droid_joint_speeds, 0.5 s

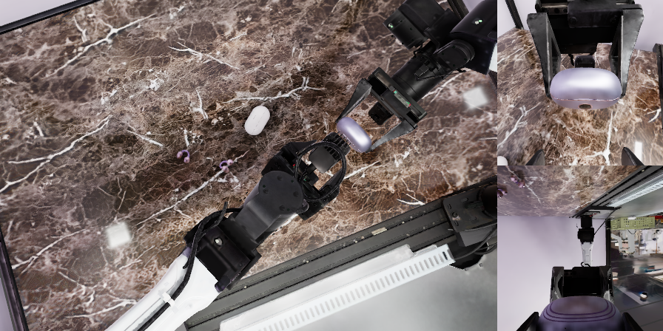R joints 28 93 64 -52 -70 101, 210 -134 193, -32 88 -34, -94 -33 3, 65. L joints -67 97 60 12 2 1, 190 -68 186, 31 -85 -43, -94 -35 1, 60. Camera 126 91 766, 17 -7 -98, -37 -93 0

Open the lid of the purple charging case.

[0.00, 0.00, 0.00, 0.00, 0.00, 0.00, 0.37, 0.01, 0.00, 0.00, 0.00, 0.02, 0.01, 0.37]
